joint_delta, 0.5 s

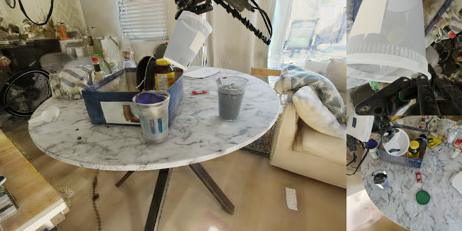R joints -27 52 -33 -51 64 63 -88, 599 -292 302, 9 77 -63, -69 50 52, 7. Camera 101 -656 286, 68 57 -46, 61 -79 -6

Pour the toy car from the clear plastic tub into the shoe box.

R560469470384466474702493
